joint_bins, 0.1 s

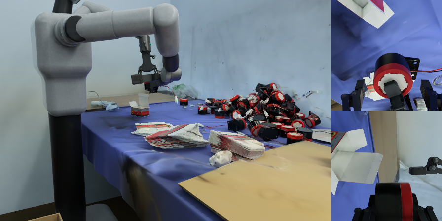R joints 98 35 -129 -94 -15 -26 -24, 409 61 170, 6 96 -26, 2 26 97, 40. L joints -127 29 130 -94 128 -15 60, 414 77 199, -2 -26 -96, 89 -44 10, 72. Camera -222 -1248 314, 48 86 -18, 87 -48 0

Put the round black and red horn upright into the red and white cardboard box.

128 128 128 128 128 128 128 0 129 127 128 128 128 128 127 255
